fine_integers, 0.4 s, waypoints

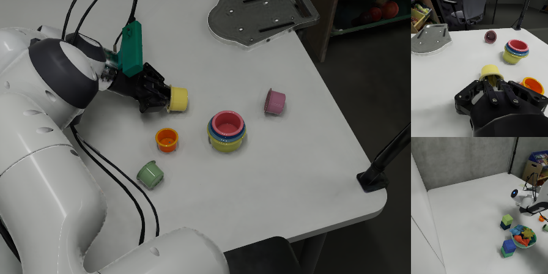R 631 -230 29, -21 -76 -61, -97 25 2, 22. Camera -251 -8 1152, 55 -19 -81, -32 -95 0
63112,-23014,2861,14348,-18264,6765,2246

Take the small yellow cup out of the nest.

62967,-23766,2456,14045,-18336,7026,0
